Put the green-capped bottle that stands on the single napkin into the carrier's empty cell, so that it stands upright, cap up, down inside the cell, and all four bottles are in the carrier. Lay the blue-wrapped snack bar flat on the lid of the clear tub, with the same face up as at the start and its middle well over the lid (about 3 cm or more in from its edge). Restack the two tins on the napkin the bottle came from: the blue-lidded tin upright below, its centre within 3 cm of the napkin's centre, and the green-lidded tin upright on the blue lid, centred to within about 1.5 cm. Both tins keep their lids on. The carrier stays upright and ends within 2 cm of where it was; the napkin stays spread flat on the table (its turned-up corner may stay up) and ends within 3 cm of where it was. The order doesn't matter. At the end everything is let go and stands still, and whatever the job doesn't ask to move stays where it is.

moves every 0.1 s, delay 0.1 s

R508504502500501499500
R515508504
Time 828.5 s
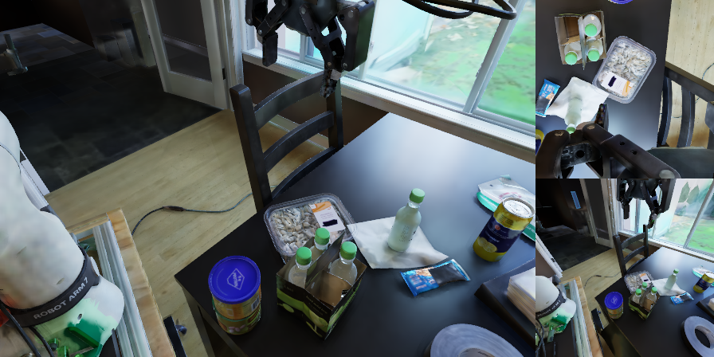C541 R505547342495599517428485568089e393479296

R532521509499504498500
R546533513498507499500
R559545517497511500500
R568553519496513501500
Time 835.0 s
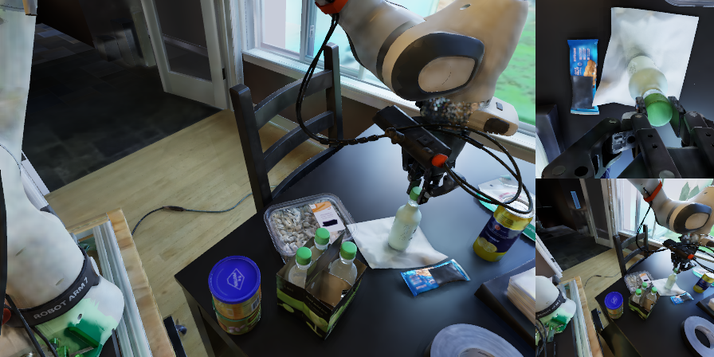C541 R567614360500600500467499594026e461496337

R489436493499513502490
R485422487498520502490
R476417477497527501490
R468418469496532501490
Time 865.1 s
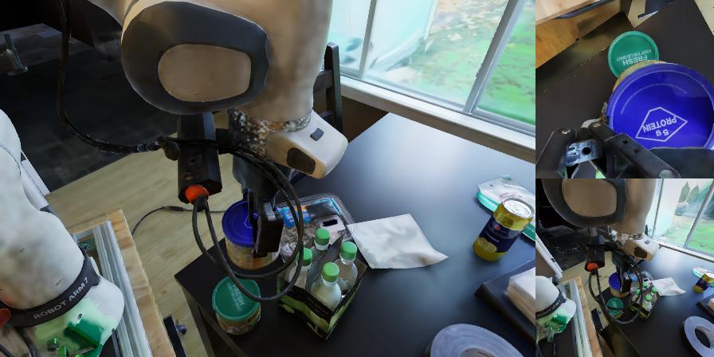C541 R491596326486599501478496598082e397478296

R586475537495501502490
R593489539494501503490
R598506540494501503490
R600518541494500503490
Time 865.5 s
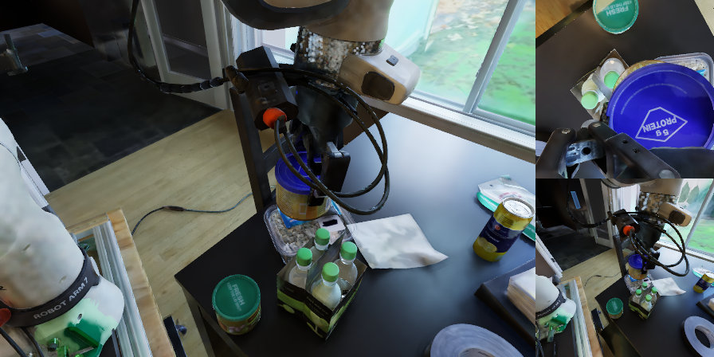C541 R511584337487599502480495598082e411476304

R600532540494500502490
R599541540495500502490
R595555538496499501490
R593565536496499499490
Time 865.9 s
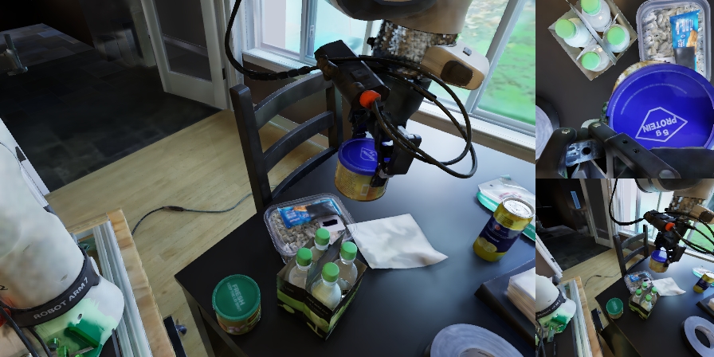C541 R536588349487599501480496598082e435480322

R582579531496499499490
R573589526497500499490
R556594519
R544595513
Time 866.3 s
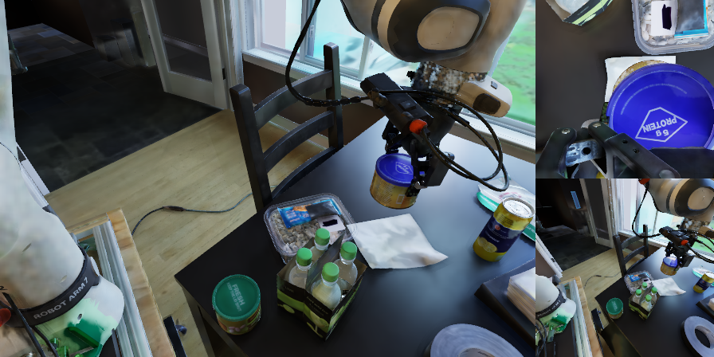C541 R555606359487599499479498598082e455492336

R532580507
R523566504
R515546502
R509533501500500500490
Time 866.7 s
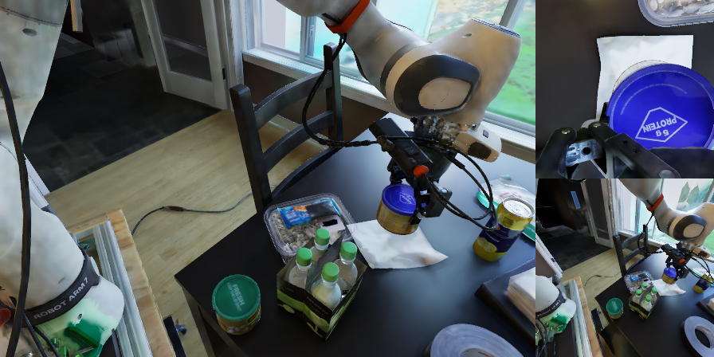C541 R562626361486599497479500598082e466504342

R506523501
R506518501
R505517500
R505517500
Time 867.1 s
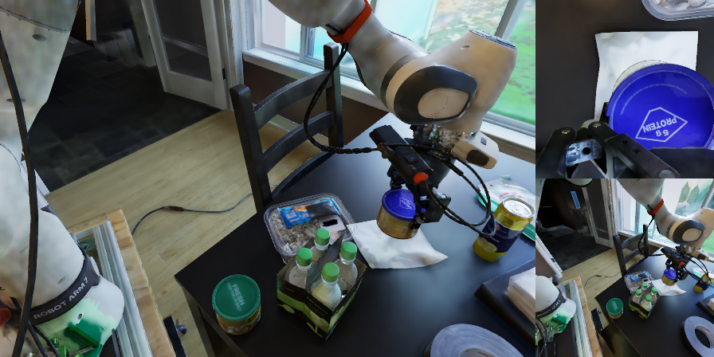C541 R563629361486599497479500598082e468506343

R504518500
R503518500
R504517499
R504513499
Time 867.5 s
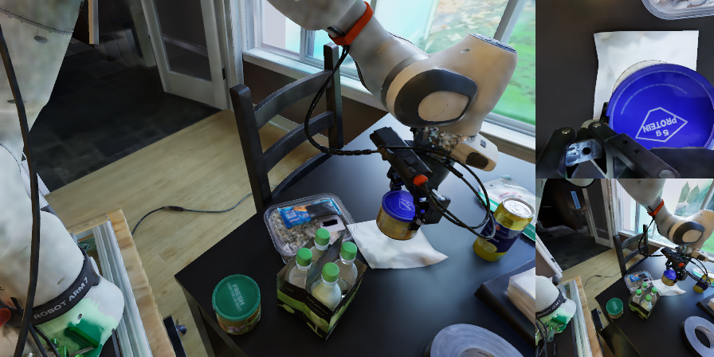C541 R563630361486599497479500598082e469507343

R504507500
R502501501
R501497502
R500496501
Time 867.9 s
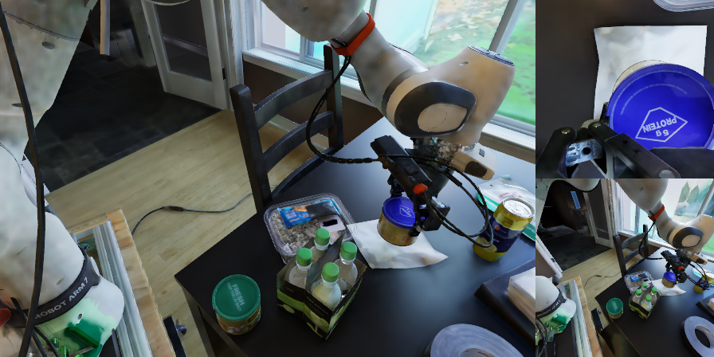C541 R564634361486599497479500598082e471509343

R498497500
R497498499
R497498499
R497498499
R497498499
R497498499
R497498499
R499506500
R501515500500501499490
R501525500
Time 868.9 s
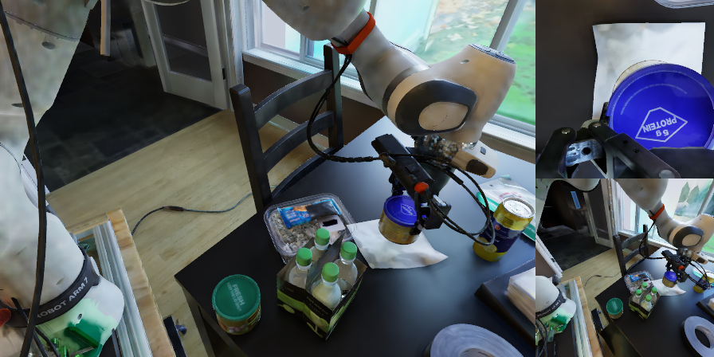C541 R565633361486599498479500598082e471509343

R501535500
R500536500
R499534499500500501490
R500524499
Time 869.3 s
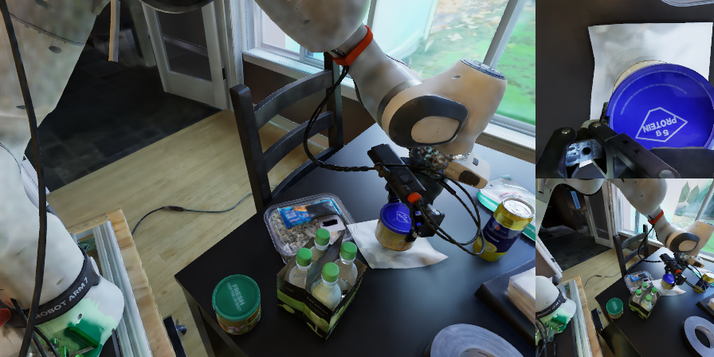C541 R564640361486599498480500598082e472512344

R503515500
R505508501
R506505502
R506505502
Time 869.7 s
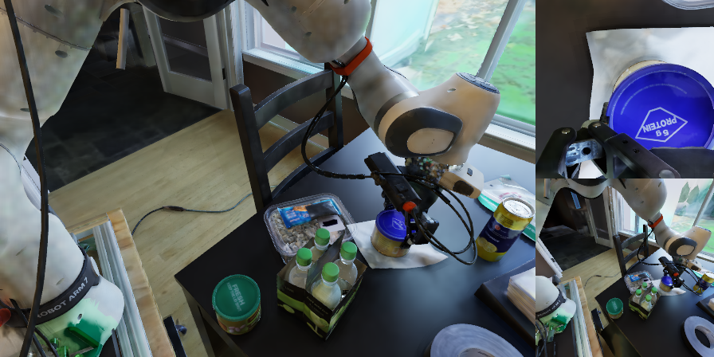C541 R563644361485599497481500598082e473513344

R506505502
R506505501
R505505501
R504504500
R502503500
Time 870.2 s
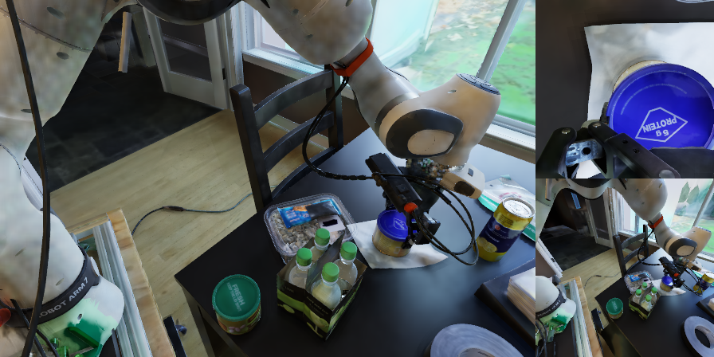C541 R564644361486599498480499598082e474514344

hold
hold
hold
hold
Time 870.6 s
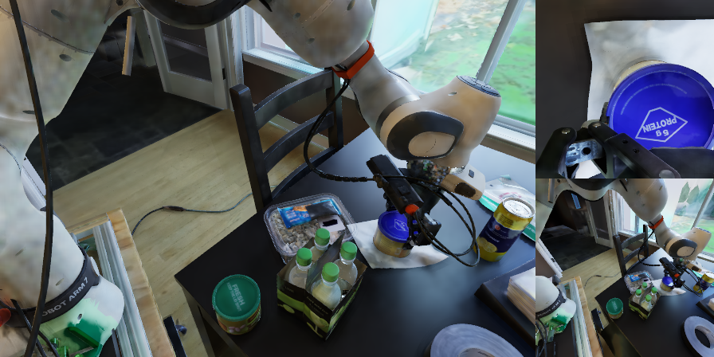C541 R564645361486599498480499598082e474515344

hold
R499499500500500500514
R499499500500500500507
R499499500500500500507
hold
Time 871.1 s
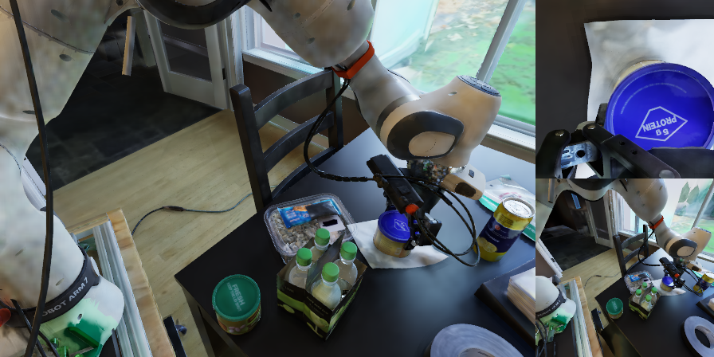C541 R565645361486599498480499598089e474515344

hold
R498500499
R498500499
R498500499
R498500499
R498500499
R498500499
R498500499
R496493499499500501500
R494486498
R494471498
R493457498
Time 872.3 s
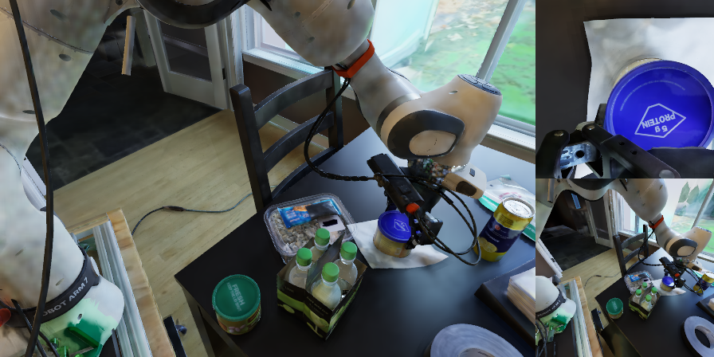C541 R565644361486599498480499598089e474514344

R483441492499499502500
R472431487498497501500
R456429478498496498500
R443431472499494496500
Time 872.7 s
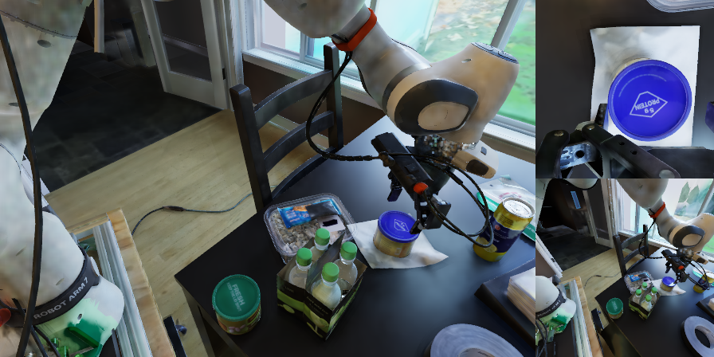C541 R563630361486599500479497598089e468506341

R427439466499493495500
R418447462499492495500
R410457460500492495500
R407464460500492495500
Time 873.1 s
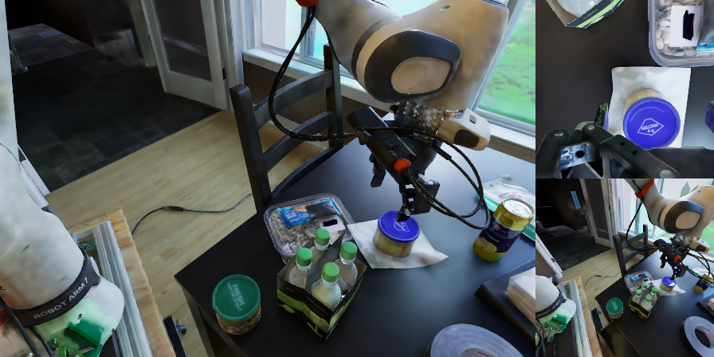C541 R547613352489599499474498597089e451489333

R406472460501491494500
R407478460501491493500
R408487461502492493500
R409494462502493492500
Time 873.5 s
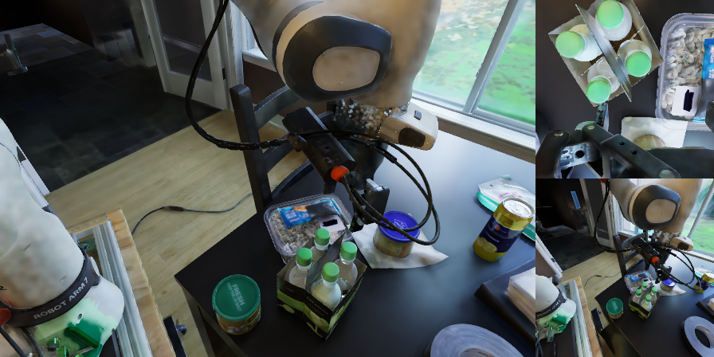C541 R522606340492600498465499594089e429478317

R415510464502494492500
R421524465502494492500
R439538473502496492500
R456548479502496493500
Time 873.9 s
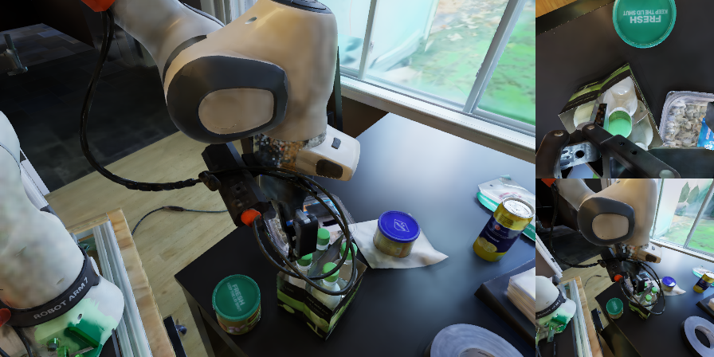C541 R497611329495600499458499591089e409476303

R476543487502497494500
R491536490501498496500
R501525492499498498500
R505518491498498500500
